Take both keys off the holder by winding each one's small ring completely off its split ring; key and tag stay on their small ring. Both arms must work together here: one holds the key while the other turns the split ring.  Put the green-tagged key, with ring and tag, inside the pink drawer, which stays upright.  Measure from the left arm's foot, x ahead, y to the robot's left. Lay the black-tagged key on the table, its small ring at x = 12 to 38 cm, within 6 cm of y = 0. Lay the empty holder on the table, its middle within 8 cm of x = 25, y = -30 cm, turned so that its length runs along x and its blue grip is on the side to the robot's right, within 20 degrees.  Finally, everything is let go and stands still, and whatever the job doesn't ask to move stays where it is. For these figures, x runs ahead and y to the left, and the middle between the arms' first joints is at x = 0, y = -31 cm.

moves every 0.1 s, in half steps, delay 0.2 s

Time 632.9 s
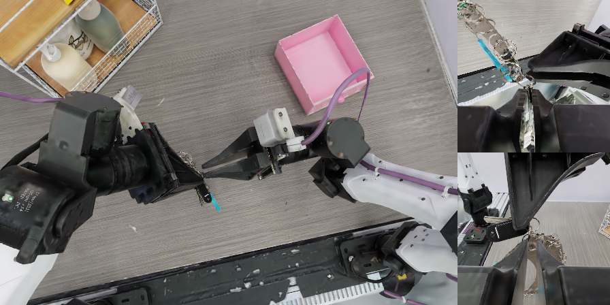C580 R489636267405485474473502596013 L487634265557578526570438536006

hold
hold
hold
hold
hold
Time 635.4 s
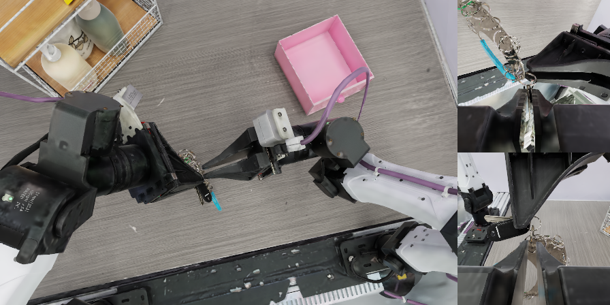C580 R489636267405485474473503596013 L487634265557578526570438536005

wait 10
R498498498
R498496498
R499496496
R497494495
R497494495
R497494495
R498492498
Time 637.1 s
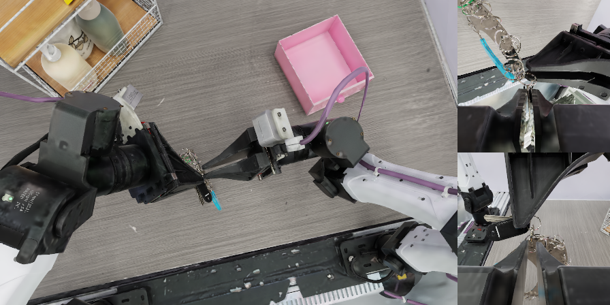C580 R489637267405486474473503596013 L487634265557578526570438536005

R498492498
R500492500
R500494500
hold
hold
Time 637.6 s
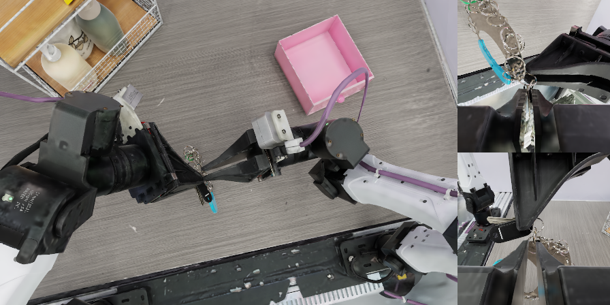C580 R489636266405485473472503596013 L487634265557578526570438536005

R500500502500502500487
R500500502500502500487
R500500500500500500493
hold
hold
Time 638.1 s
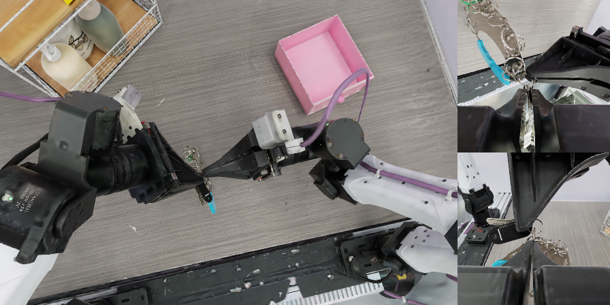C580 R489636266405485474473502596003 L487634265557578526570438536005

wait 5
R500502500502500492498 L500500498500500498496
R500502498504500482498
R498502500505500475498 L500502498
R496502499506500471498
R491504502507498469498 L498504500
R493506503507498469498 L496504501
